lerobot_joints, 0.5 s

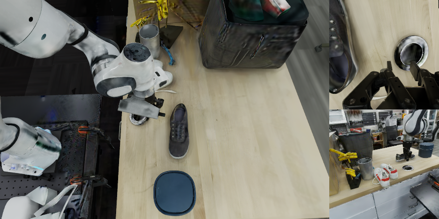R joints 17 8 0 -148 1 155 -57, 427 136 77, 0 0 -100, -95 30 0, 41. Camera 481 -261 845, 2 46 -89, 100 -6 -1
{"j1.pos": 17.5, "j2.pos": 7.5, "j3.pos": 0.2, "j4.pos": -147.6, "j5.pos": 1.2, "j6.pos": 154.8, "j7.pos": -57.4, "grip.pos": 46}

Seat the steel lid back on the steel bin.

{"j1.pos": 17.3, "j2.pos": 15.7, "j3.pos": 0.7, "j4.pos": -147.3, "j5.pos": 1.3, "j6.pos": 162.8, "j7.pos": -60.6, "grip.pos": 46}
